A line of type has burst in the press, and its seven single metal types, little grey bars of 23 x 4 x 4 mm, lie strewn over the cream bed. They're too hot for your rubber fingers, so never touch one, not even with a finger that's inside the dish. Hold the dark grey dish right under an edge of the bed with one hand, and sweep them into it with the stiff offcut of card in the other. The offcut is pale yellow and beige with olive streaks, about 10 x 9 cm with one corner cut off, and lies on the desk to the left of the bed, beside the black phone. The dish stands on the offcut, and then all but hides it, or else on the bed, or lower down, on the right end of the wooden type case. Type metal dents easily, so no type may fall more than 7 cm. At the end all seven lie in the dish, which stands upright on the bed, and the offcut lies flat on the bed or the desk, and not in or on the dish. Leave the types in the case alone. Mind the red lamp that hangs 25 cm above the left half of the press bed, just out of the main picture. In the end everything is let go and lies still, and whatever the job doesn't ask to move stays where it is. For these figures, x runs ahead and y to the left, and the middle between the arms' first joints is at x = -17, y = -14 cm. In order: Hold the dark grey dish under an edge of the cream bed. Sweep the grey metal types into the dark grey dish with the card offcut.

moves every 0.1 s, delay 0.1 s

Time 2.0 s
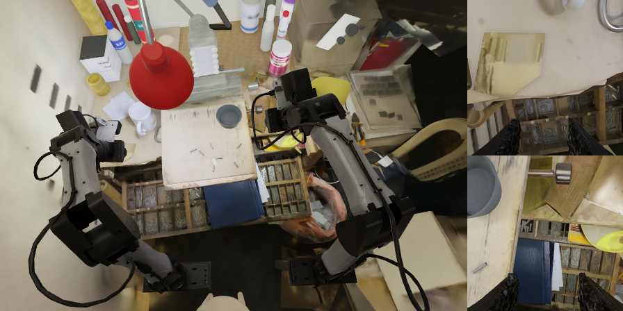C566 R533662352476587543596513526044 L408688335500594535600500499037

R471499524504499505500 L483512519503504499500
R475499520503499505500 L486510516503504498500
R477497517503499505500 L488507515503503498500
R476497518503498505500 L488507514503503498500
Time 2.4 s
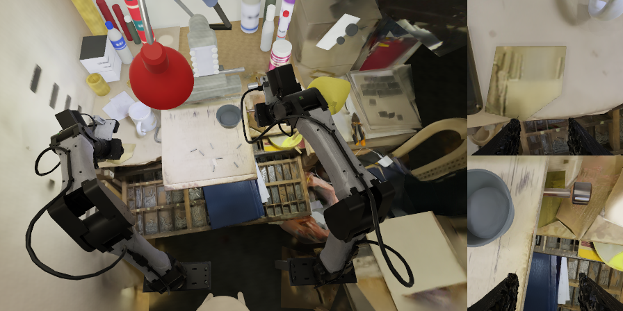C566 R527665358475586544595514528044 L403693339500594534600501497037

R476498514502498504500 L490509512502503498500
R478498512502498504500 L492507510502503497500
R481497510502498504500 L493505509502502497500
R483497509501499504500 L493504508502502497500
